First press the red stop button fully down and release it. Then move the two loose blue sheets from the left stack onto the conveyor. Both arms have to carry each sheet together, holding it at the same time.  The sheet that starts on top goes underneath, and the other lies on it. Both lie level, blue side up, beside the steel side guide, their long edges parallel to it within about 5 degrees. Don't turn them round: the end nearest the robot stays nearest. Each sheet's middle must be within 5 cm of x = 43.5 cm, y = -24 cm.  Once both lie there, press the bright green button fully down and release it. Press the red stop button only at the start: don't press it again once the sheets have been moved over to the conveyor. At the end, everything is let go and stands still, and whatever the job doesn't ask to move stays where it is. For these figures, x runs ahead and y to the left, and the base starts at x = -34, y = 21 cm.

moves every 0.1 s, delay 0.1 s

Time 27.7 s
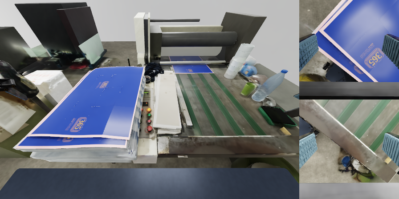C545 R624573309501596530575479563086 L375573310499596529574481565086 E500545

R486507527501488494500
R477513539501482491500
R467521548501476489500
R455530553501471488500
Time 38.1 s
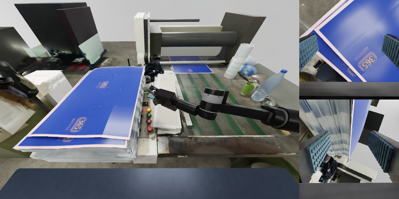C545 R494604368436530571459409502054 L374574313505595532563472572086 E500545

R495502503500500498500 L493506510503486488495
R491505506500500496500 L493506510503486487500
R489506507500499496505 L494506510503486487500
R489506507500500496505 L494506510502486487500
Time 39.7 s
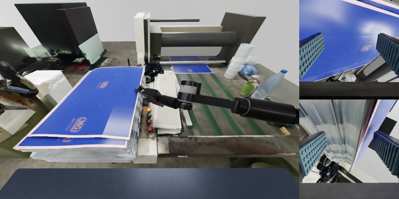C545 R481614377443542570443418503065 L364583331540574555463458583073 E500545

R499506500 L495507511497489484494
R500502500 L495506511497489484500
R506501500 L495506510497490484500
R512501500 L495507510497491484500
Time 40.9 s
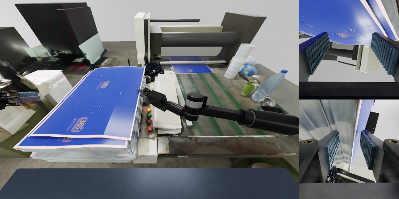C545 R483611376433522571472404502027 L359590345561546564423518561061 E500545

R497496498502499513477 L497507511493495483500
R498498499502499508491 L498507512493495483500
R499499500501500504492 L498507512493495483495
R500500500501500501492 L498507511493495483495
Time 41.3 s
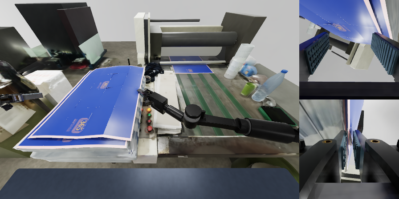C545 R482608375430508571489401501009 L358593350567537565426543552060 E500545

R500494500505500500492 L498507511493496483494
R500488501509500500492 L499507511493497483500
R500486500511500501492 L500507512493497482500
R500486500511500501492 L500507512492498482500
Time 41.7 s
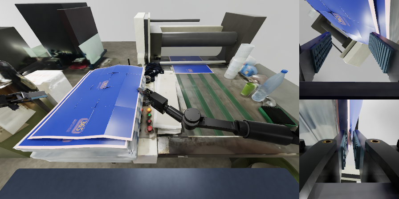C545 R482605375429501571491401492009 L357595354571526566437565542054 E500545

R500487500511500500492 L499507512492499483500
R500486500511500500492 L500507512492499483500
R500486500511499500492 L500507511492499483495
R500487500510499501492 L500506511492500484495
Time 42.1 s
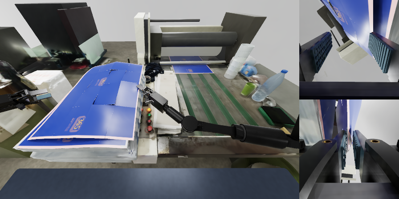C545 R482599375429489570492403476009 L356597359574515565456584532053 E500545

R500492500506500500492 L501504507495500490500
R499492500506500500492 L502504506496500491500
R500490500507500501492 L500504507495500488500
R500492500507500500492 L501505507495501489500
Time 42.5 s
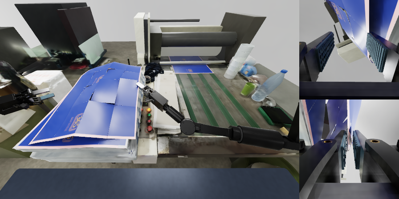C545 R481594376429481568493406466009 L356599363576507565471593524048 E500545

R500495500505500500492 L501504507495501490500
R500497500 L501504507495501491500
R500497500 L501504507496501491500
R500498500502500500492 L501503505497501493500
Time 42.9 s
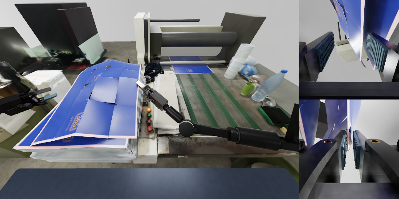C545 R482592376429477567494408461009 L356601366577500563486597517048 E500545

R500493500 L501496503498501496500
R500488500 L501488501
R500485500 L500485500
R500485500 L499486500
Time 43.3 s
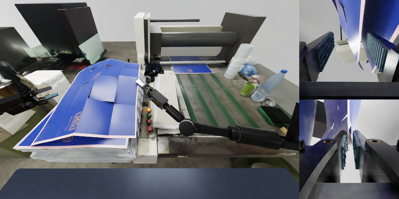C545 R481589375429475566494409459009 L356599366578498562491599514048 E500545

R500491501 L500492500
R501497501 L500498500
hold
hold
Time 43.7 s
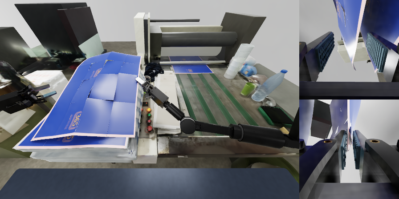C545 R482586376429475566493409459009 L356596366578498562491599514048 E500545

hold
hold
hold
hold
hold
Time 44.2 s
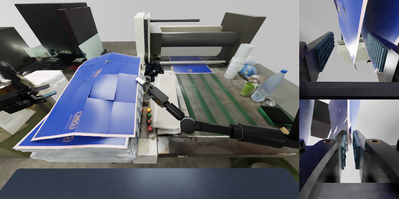C545 R482586376429475566493409459009 L356596366578498562491599514048 E500545

hold
hold
hold
hold
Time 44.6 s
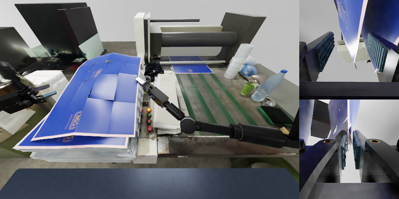C545 R482586376429475566493409459009 L356596366578498562491599514048 E500545

L504503502498498503496
L509506505495497505500
L509506506494497506495
L509507506494497506500
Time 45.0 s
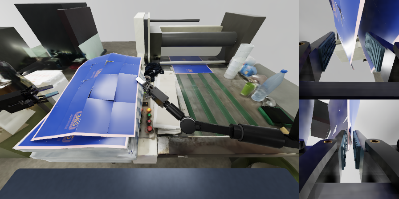C545 R482586376429475566493409459009 L359598368576505564486599509043 E500545

L509507506495496505500
L510506506495496505500
L510505506495498504500
L510505506497499504500
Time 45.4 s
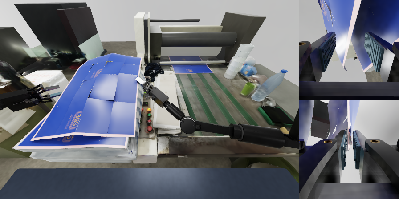C545 R482586376429475566493409459009 L363601371572516567479598500043 E500545

L511504506
L512503506
L512503507500499500478
L512503507500499500478
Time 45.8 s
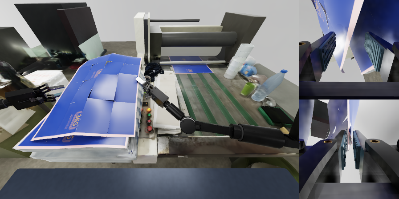C545 R482586376429475566493409459009 L368603373571519568476597498039 E500545

L509502504500500500467
L504501502500500500484
L502501501499500500491
L501500501500500500492
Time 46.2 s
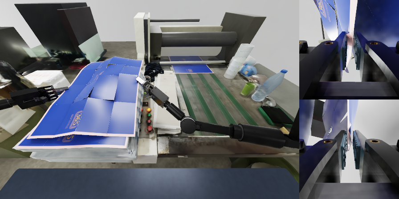C545 R482586376430475567493409459009 L370603375571519568476597498009 E500545

L500500500500500500492
L500500500500500499492
R500500500495500499492 L500495500500501501492
R500501500491500498492 L501488500500501503492
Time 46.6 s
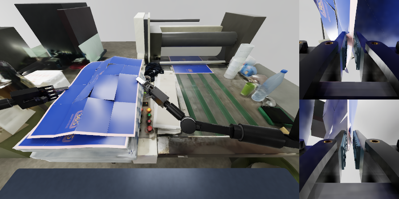C545 R482586376429477567493408461009 L370603375571519568475597498009 E500545

R501500500490500499493 L501485500501501504492
R502500500491500499492 L500486500501501504492
R500500500488500498492 L502487500501501506492
R499500501485500498492 L504486500501501507492
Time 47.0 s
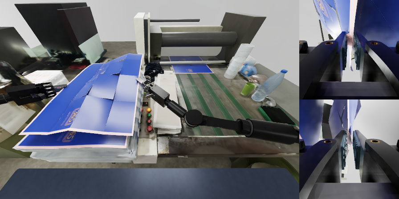C545 R482587376429488569490404474009 L371598375571523567470595499009 E500545

R499499500488500499493 L504489500501501506492
R499499500491500499493 L504489500501501507492
R499500500491499499493 L505488499501502508492
R498500500490499499493 L506486499501502509492
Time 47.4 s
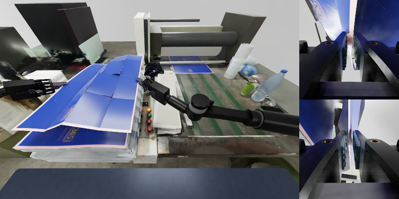C545 R481588376429502570487401490009 L373594375569530566460592499009 E500545

R498500500491500499493 L506487500501501508492
R499499500495500500493 L505487500501500508492
L504487500501500507492
L504487500501501507492
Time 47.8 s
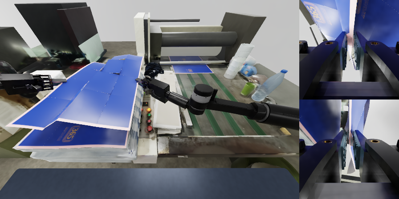C545 R481588375428510569486401500009 L375588375565538566450587500009 E500545

L504488499501501506492
L503490499501501505492
L502492500
R500501500 L502492500
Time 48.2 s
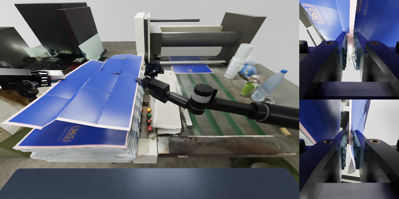C545 R481588375428510569486401500009 L375584375562542566444583501009 E500545

L501492500500500502492
L501493500
L501494500
R500494500 L501491499
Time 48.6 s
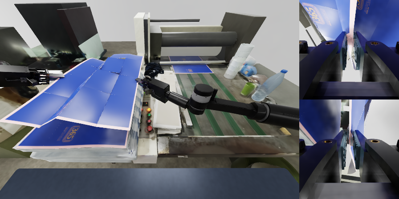C545 R481588376428510569486401500009 L375581375561544566442581500009 E500545

R500488500 L501487499
R500485500 L501486500
R501486501 L501486500
R500492501 L501492500
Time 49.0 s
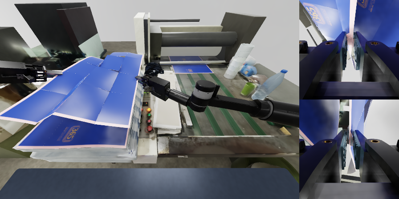C545 R481584376428510569486401500009 L375576375561544566442581500009 E500545

R500497500 L501497500
hold
hold
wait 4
R503500500 L497501500
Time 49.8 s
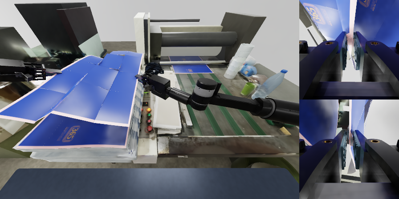C545 R481582376428510569486401500009 L376575375561544566442581500009 E500545

R506500500 L494501500
R506500500 L494500500
R506501500 L495500500
R506501500 L495500500
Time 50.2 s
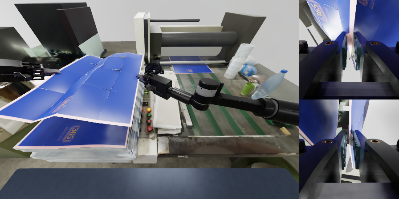C545 R483582376428510569486401500009 L373574375561543566442581501009 E500545

R506500500 L494500500
R504500500 L496500500
R502500500
R501500500 L499500500
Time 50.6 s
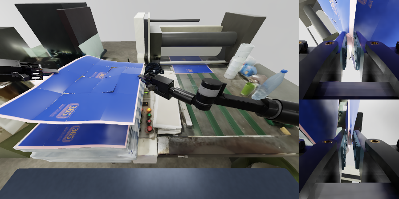C545 R485582376428510569486401499009 L372574375562543566442581501009 E500545

hold
hold
R499501500 L502500500
R497501500 L503500500
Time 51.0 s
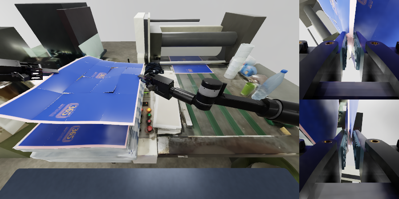C545 R485582376428510569486401500009 L372574375562543566442581501009 E500545

R496500500 L503500500
R496500500 L503500500
R497500499 L503500500
R497500499
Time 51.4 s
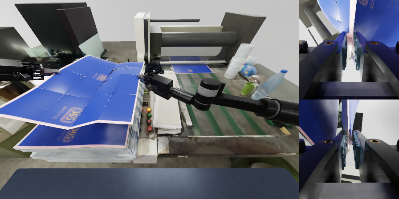C545 R484582375428510569486401500009 L374574375562543565442581501009 E500545

R498500500 L502500500
R497500500 L502500500
R497500500 L502500500
R497500500 L502501500
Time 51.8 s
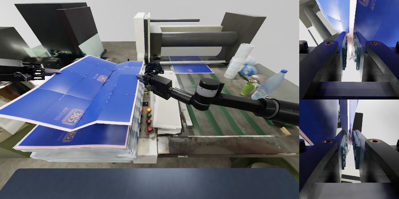C545 R483582375428510569486401500009 L375574375562543565442581501009 E500545

hold
R499500500 L501500500
R498500500 L502500500
R497500500 L502500500
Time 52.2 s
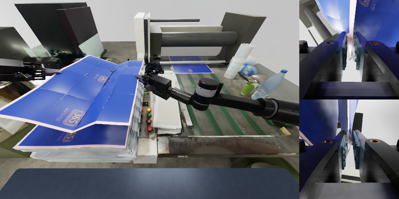C545 R482582375428510569486401500009 L375574375562543566442581501009 E500545

R497500500 L502500500
R498500500
hold
hold
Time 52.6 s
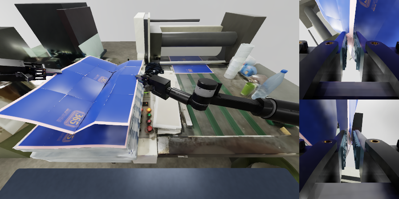C545 R481582375428510569486401500009 L376574375562543565442581501009 E500545

hold
hold
hold
hold
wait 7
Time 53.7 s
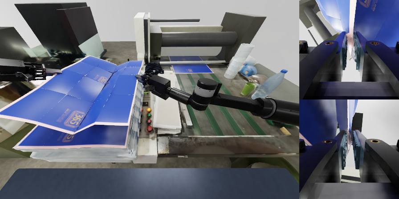C545 R481582375428510569486401500009 L376574375562543566442581501009 E500545

hold
hold
hold
hold
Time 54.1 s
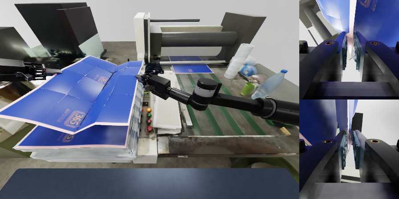C545 R481582375428510569486401500009 L376574375562543566442581501009 E500545

hold
hold
hold
hold
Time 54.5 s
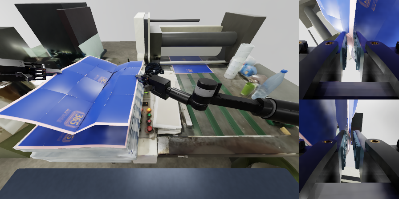C545 R481582375428510569486401500009 L376574375562543566442581501009 E500545

hold
hold
hold
hold
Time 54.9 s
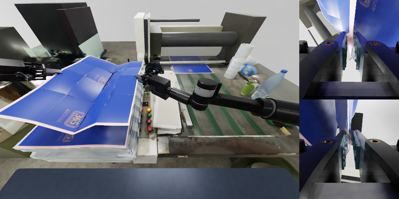C545 R481582375428510569486401500009 L376574375562543566442581501009 E500545

hold
hold
hold
hold
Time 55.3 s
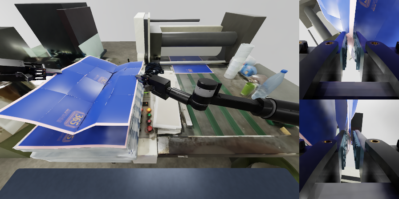C545 R481582375428510569486401500009 L376574375562543566442581501009 E500545

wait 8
B499495500
B499490501
B498486501
B498482501
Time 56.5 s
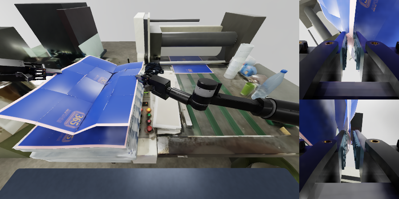C545 R482582375428510569486401500009 L376574375562543566442581501009 E500545

B497481501
B497481501
B497481502
B497481502
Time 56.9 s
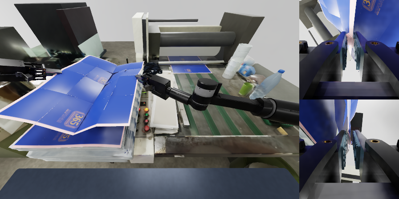C545 R483583376428510569486401500009 L378575375562543565442581501009 E500545

B497481502
B497481501
B498481501
B498481501
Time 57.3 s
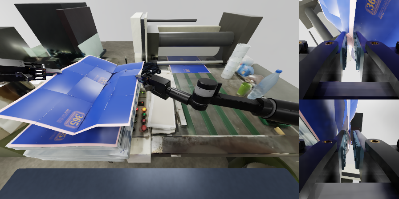C544 R488581374428510569486401500009 L383574374562543566442581501009 E500545

B498482502
B497482502
B497482501
B497481501
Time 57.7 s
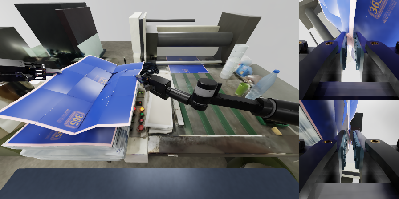C545 R482581375429510569486401500009 L377573376562543565442581502009 E500545

B497481501
B497481502
B497481502
B498481502
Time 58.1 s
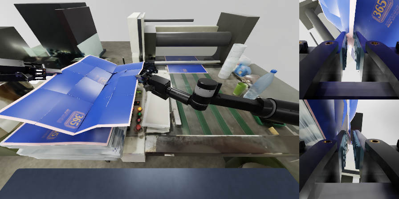C546 R477584371428510569486401500009 L371576371562543565442581501009 E500545

B498481501
B498481501
B497481501
B497481502
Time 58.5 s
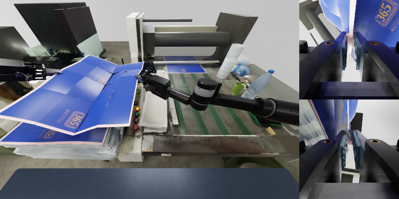C545 R482579381428510569486401500009 L376572381562543565442581502009 E500545

B497481502
B497481502
B497482501
B497482501
